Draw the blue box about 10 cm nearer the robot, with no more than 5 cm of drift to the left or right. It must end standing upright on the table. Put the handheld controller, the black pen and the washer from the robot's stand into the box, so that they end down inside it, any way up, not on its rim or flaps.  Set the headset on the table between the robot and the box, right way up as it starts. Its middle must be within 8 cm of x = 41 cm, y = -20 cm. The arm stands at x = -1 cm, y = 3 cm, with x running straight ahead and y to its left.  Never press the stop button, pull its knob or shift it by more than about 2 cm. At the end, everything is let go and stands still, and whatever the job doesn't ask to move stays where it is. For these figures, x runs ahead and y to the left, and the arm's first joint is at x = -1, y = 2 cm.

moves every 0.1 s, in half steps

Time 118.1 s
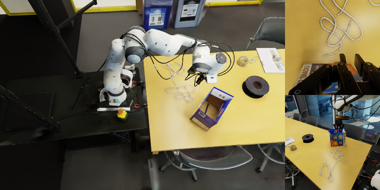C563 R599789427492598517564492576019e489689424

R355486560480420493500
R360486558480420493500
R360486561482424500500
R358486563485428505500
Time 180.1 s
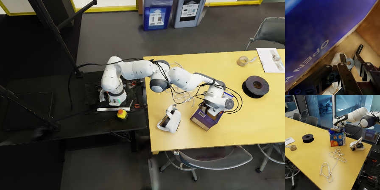C563 R631846408495591541600502508018e525742409

R536544502501560514490
R538540499498570517490
R535538499497572519490
R533536502496570520490
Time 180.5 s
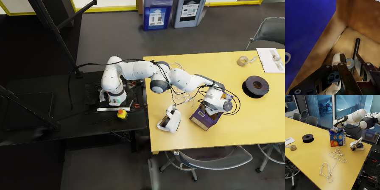C563 R633850407498591542596513476018e526745409

R529530504495550512490
R527524505496532505490
R526518504498518499490
R523514501500512497490
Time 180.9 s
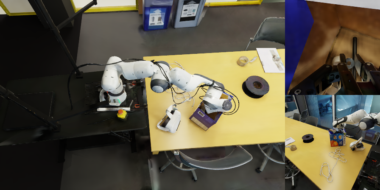C563 R634851408499591541591518463018e526745410

R520514499498508496490
R520514499498508496490
R517514499
R513512500
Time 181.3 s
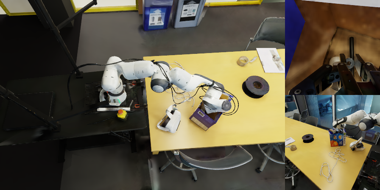C563 R635853408502591541590517459018e527746411

R510506501
R508502499
R506498500
R503496500
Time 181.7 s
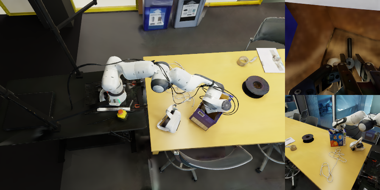C563 R636853408502592540590516459018e527748411

hold
hold
hold
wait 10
R497500500502498501514
